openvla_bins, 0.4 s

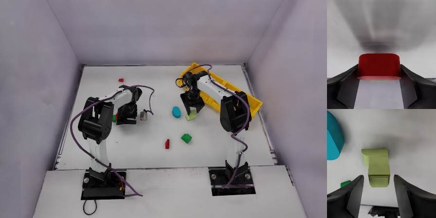R 164 13 1008, -2 49 87, 95 -26 17, 48. L -247 52 1009, -29 51 81, 5 86 -52, 63. Camera 931, 1 -51 -86

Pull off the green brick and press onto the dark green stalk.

107 118 95 173 99 148 145 139 113 111 149 126 78 58
